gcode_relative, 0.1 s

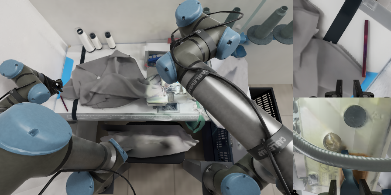R 517 -195 423, 2 -34 -94, 100 8 0, 34. L 449 567 264, 6 4 -100, -54 84 0, 17. Camera 146 7 1041, 32 6 -95, 1 -100 -6

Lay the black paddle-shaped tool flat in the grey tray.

T1 G91 G1 X0.0 Y-0.3 Z-0.7 A0.0 B0.0 C0.0 S33.8
